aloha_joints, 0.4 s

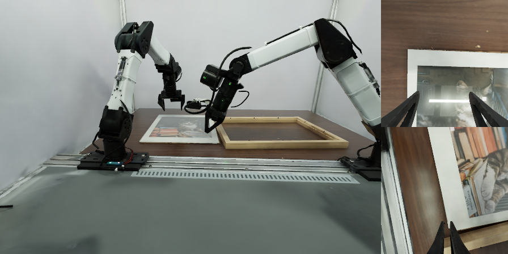R joints 72 128 105 -43 -4 -6, 151 108 62, 7 40 -91, 98 -18 -1, 11. L joints -16 117 89 -40 -4 -18, 464 284 67, 38 -3 -92, 5 -100 5, 88. Camera -560 130 303, 95 6 -31, 6 -100 0
[-0.273, 2.048, 1.561, -0.692, -0.075, -0.310, 0.92, 1.264, 2.241, 1.830, -0.749, -0.062, -0.110, 0.12]

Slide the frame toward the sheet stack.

[-0.224, 1.796, 1.247, -0.560, -0.045, -0.261, 0.98, 1.203, 2.010, 1.529, -0.633, -0.017, 0.003, 0.15]
